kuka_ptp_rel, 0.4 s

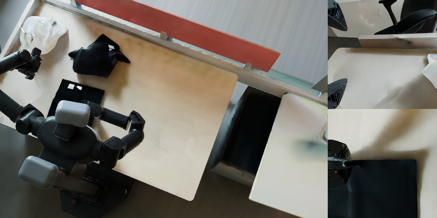R joints -49 -15 91 -105 55 -3 90, 258 78 42, 14 1 -99, -7 100 0, 9. L joints 40 110 14 -99 150 53 82, 280 584 202, -20 64 -74, 4 -75 -66, 92. Camera -156 -583 2409, 25 10 -96, 38 -93 0

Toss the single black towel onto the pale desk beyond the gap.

R: PTP_REL {A1 3.49, A2 -13.39, A3 -11.68, A4 -5.41, A5 -4.10, A6 -11.41, A7 -4.25}
R: GRIP(0.0)
L: GRIP(92.0)
